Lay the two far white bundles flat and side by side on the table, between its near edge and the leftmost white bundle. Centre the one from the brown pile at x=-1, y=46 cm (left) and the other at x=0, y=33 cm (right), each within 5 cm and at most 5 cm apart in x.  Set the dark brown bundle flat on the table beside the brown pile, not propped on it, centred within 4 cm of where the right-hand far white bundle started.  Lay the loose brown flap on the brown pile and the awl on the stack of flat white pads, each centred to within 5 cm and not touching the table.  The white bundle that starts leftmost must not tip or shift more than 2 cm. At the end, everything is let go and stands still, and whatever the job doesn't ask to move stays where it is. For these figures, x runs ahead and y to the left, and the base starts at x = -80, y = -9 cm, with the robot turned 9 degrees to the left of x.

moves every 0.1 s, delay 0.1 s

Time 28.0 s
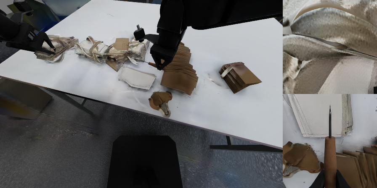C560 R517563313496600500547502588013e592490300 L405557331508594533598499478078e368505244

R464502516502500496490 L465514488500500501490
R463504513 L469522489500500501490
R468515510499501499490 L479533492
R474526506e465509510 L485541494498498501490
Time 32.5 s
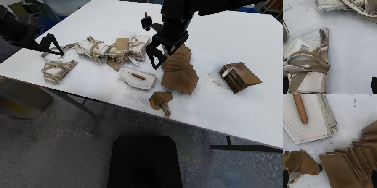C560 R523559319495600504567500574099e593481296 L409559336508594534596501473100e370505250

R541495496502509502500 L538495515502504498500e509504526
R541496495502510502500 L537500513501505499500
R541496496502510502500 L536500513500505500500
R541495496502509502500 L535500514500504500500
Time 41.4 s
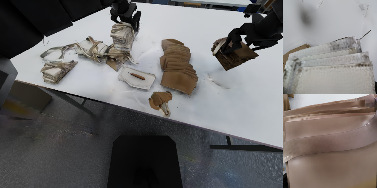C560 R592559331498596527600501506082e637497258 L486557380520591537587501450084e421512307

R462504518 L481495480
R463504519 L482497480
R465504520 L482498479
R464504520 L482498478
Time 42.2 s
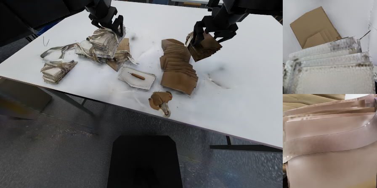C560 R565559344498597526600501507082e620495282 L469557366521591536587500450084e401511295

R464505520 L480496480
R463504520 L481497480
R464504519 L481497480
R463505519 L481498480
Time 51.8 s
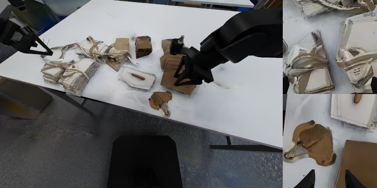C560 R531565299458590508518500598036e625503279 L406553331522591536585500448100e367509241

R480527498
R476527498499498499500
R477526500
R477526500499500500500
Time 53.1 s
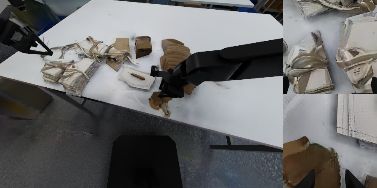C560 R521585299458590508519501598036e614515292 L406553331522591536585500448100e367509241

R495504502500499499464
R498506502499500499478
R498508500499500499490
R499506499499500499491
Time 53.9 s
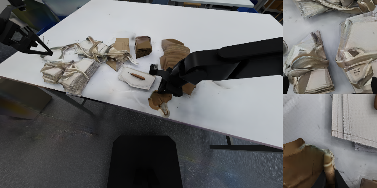C560 R521585300459591508521501598010e614514292 L406553331522591536585500448100e367509241

R496446502502498502491
R496440504504498502491
R499443504504500502491e509475488
R500444503504500502491e510477486
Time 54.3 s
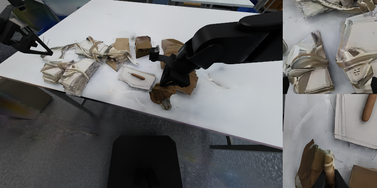C560 R520568299460591505520503598010e614505290 L406553331522591536585500448100e367509241

R500445502503500502491
R500453504504500502491
R500462505504500502491
R502478503
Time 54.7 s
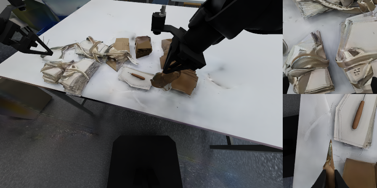C560 R519551299459591505518503598010e616497287 L406553331522591536585500448100e367509241

R501486505503501502491
R502492504502502502491
R502492503
R502493503
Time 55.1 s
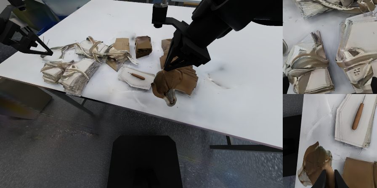C560 R519549299459591505518502598010e616496286 L406553331522591536585500448100e367509241

R502493502
R502494502
R501496501
hold
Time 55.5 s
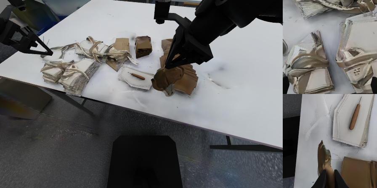C560 R520547300458591507519501598009e617495285 L406553331522591536585500448100e367509241

hold
hold
hold
hold
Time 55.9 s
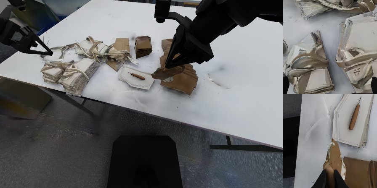C560 R520547300458590507519501598009e617495285 L406553331522591536585500448100e367509241

hold
hold
hold
hold
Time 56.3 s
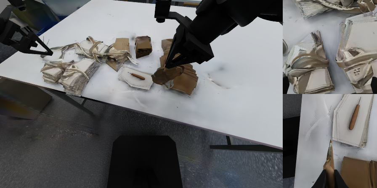C560 R520547300458590507519501598009e617495285 L406553331522591536585500448100e367509241

hold
hold
hold
hold
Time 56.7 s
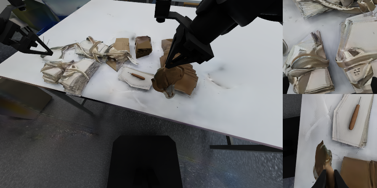C560 R520547300458590507519501598009e617495285 L406553331522591536585500448100e367509241

hold
hold
hold
R492494508500501500492
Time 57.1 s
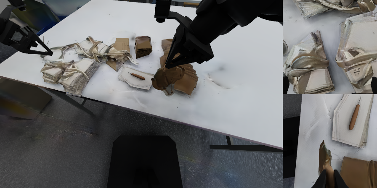C560 R520547300458590507519501598009e617495285 L406553331522591536585500448100e367509241

R484488517500503500492
R475485525501504500492
R471487525501503499492
R472490526500504499492
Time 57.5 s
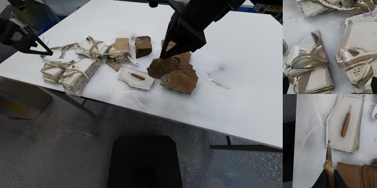C560 R515542306458590509524501597009e612492289 L406553331522591536585500448100e367509241

R472490527500504500492
R472493527500504500492
R471495527500505500492
R470498527500505500492
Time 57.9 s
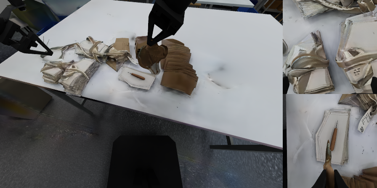C560 R506539317459590512530501595009e602490295 L406553331522591536585500448100e367509241

R470500527500504499492
R471502527500504499492
R471503528500505499492
R472505528500505499492
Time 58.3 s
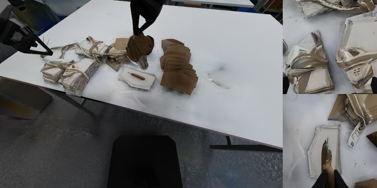C560 R496537327459590515537501593009e591489300 L406553331522591536585500448100e367509241

R472506528500505499492
R472507528500505499492
R472509528500505499492
R471509527499505498492
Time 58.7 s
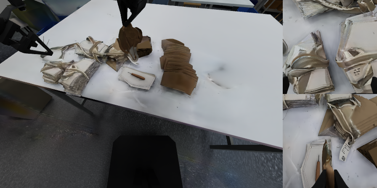C560 R487536338460590519544501590009e580488304 L406553331522591536585500448100e367509241

R471509527499505498492
R471509527500505499492
R473510528500506499492
R477516529499506499492
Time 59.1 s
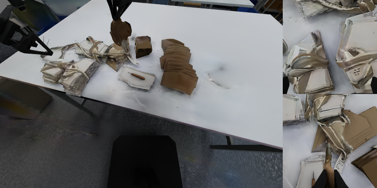C560 R477536349461590521550501586009e567489307 L406553331522591536585500448100e367509241

R479521529499506499492
R488531527499504498492
R494536523
R502539519
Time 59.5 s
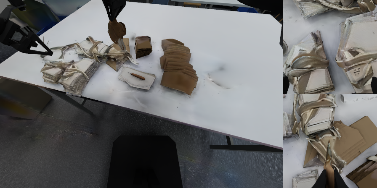C560 R472542360463590523555501584009e557493309 L406553331522591536585500448100e367509241

R505540516
R506540513
R507541513
R507540512
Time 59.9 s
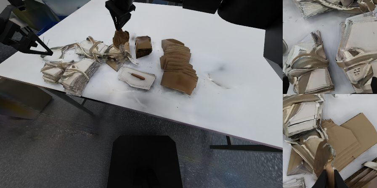C560 R475554367463590523555501583009e556500311 L406553331522591536585500448100e367509241

R507537511
R504529507
R502524505
R500521503
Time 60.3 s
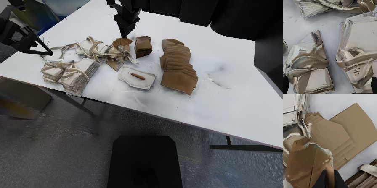C560 R478564372463590523556502583009e556506312 L406553331522591536585500448100e367509241

R499522502
R498521500
R497518499
R495513498
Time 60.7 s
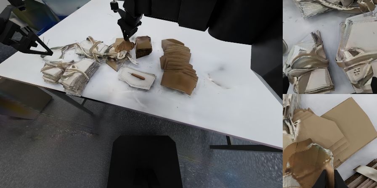C560 R479569376463590523556502583009e555509315 L405554333522591536586500449100e367509242

R493513496
R493515496
R493518495
R493518495
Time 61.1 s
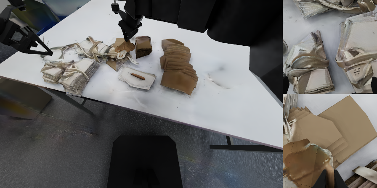C560 R479570377463590523556501583009e554510315 L405554333522591536586500449100e367509242

R493514495500498498528
R492511494500498499528
R492509494500498499522
R493509494
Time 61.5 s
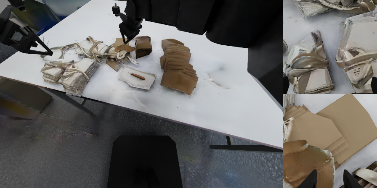C560 R479572377463590523556501583033e554511316 L405554333522591536586500449100e367509242

R493509494
R493509494
R494508495
R496504497
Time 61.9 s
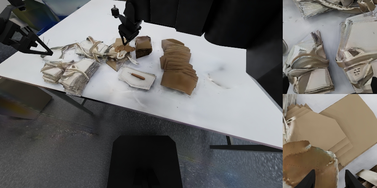C560 R478574376464590523555501584035e553512316 L405554333522591536586500449100e367509242

hold
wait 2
R500487500
R500474500
R500457499
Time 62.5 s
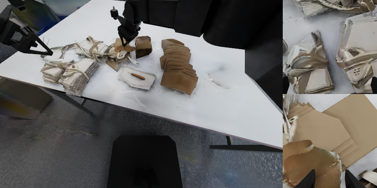C560 R478574375465591522555501584035e553511315 L405554333522591536586500449100e367509242

R499444499
R504443491501500502540
R511449485501501502540
R515462483501500502540
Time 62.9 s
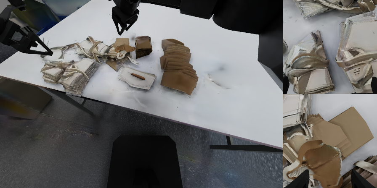C560 R477556373465591523555500584059e555502314 L405554333522591536586500449100e367509241

R512470483500499502531
R507483488499499501519
R504490496500499501507
R504494500
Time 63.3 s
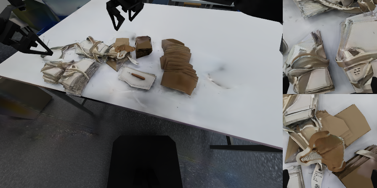C560 R480548368465591522554500584099e561496313 L405554333522591536586500449100e367509242

R505494501
R505494501
R505494501
R505494502
R503496501
R501498500
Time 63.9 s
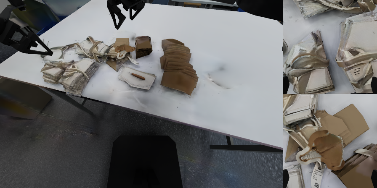C560 R481546368464591523555501584099e562496313 L405554333522591536586500449100e367509242

hold
hold
hold
hold
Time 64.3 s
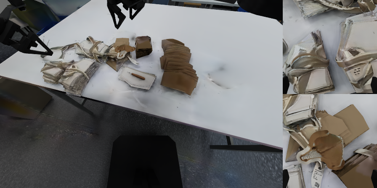C560 R481546368464591523554501584099e563496313 L405554333522591536586500449100e367509242

hold
hold
hold
hold
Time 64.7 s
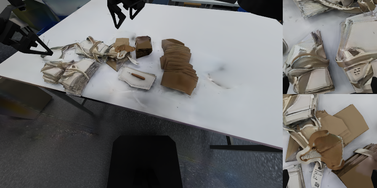C560 R481546368464591523555501584099e563496313 L405554333522591536586500449100e367509242

hold
hold
hold
hold
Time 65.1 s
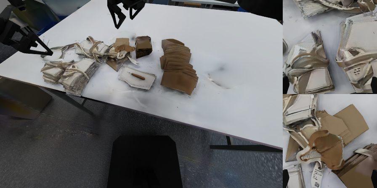C560 R481546368464591523554501584099e563496313 L405554333522591536586500449100e367509242

hold
hold
hold
hold
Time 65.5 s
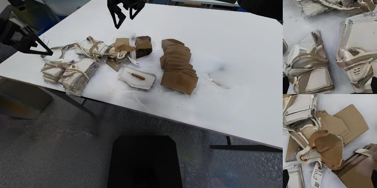C560 R481546368464591523554501584099e563496313 L405554333522591536586500449100e367509242

done
